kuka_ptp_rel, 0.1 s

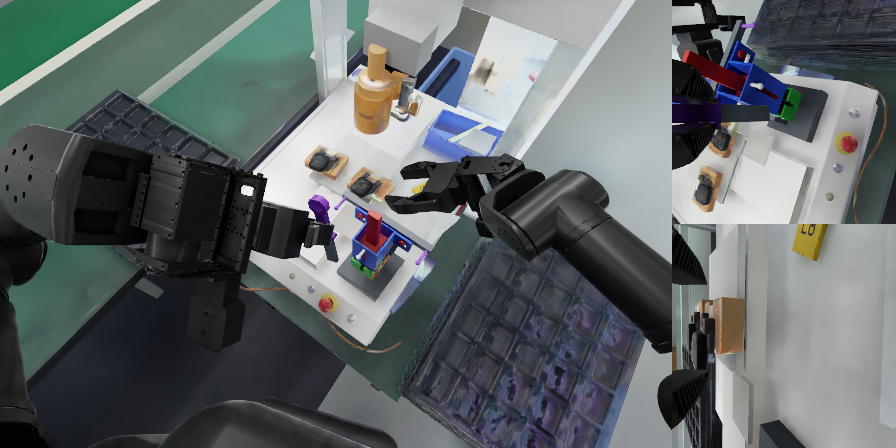R joints 98 -141 -92 -83 119 -25 -32, 566 -26 93, 21 74 -63, -96 27 0, 68. L joints 110 128 132 -139 -17 -19 -91, 353 70 265, 45 -33 -83, 16 95 -28, 16. Camera 160 -9 711, 42 12 -90, 26 -96 0

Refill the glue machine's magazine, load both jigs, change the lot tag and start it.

R: GRIP(69.3)
L: PTP_REL {A1 0.90, A2 -0.41, A3 -1.47, A4 0.12, A5 -4.51, A6 -2.13, A7 1.92}
L: GRIP(0.0)
